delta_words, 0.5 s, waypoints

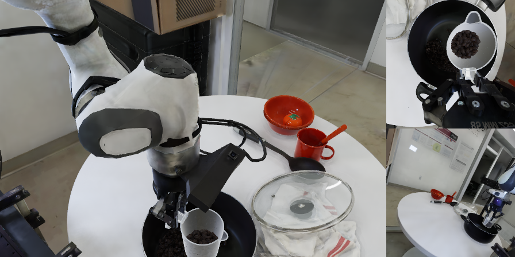R -33 569 417, 0 100 0, -53 0 -85, 25. Camera 737, 0 63 77, 100 0 0

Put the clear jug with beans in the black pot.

R right 3 down 88 near 2 tipaway 0 close 24
